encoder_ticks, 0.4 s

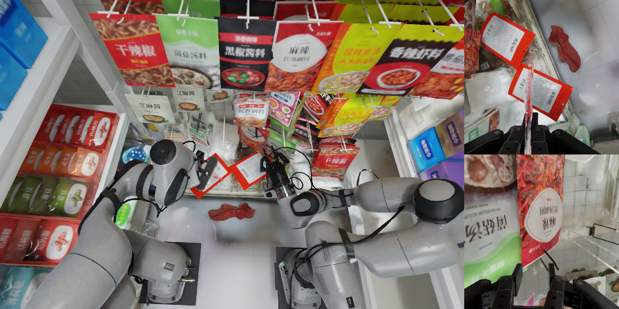R joints -78 54 58 -166 136 102 -43, 467 -127 342, 93 35 13, -35 93 1, 36. L joints -17 -51 -3 -170 -5 136 99, 327 161 411, 27 -13 -95, -87 40 -30, 6. Camera -37 23 1277, 45 1 -89, 4 -100 1
1162,2665,2707,161,3590,3210,1558,36,1854,1467,2016,113,1992,3599,3169,6

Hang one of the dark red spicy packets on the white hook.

1224,2753,2625,218,3528,3138,1501,36,1854,1467,2016,113,1992,3599,3169,0
